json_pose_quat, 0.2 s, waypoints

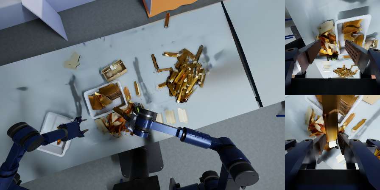R 444 -42 303, 12 21 -97, 72 -69 -6, 29. L 457 234 326, 1 -14 -99, 100 -2 1, 57. Camera 515 -140 1133, 7 -2 -100, -20 -98 0
{"right": {"position": [0.444, -0.042, 0.303], "rotation": [0.075, -0.915, -0.384, -0.096], "gripper": 0.029}, "left": {"position": [0.457, 0.234, 0.326], "rotation": [0.055, 0.714, 0.696, -0.047], "gripper": 0.057}}

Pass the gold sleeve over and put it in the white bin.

{"right": {"position": [0.437, -0.030, 0.323], "rotation": [0.077, -0.884, -0.451, -0.097], "gripper": 0.000}, "left": {"position": [0.451, 0.205, 0.336], "rotation": [0.054, 0.718, 0.693, -0.047], "gripper": 0.075}}
